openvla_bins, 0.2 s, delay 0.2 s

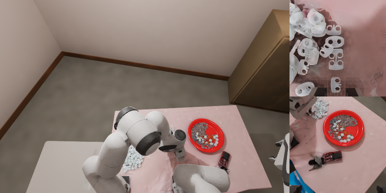R 657 275 802, -22 36 90, 66 -63 41, 78. L 213 383 1164, 2 56 83, 27 79 -55, 20. Camera 1199, -2 -57 -82

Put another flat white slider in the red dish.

128 128 128 128 128 128 255 128 128 128 128 128 128 69
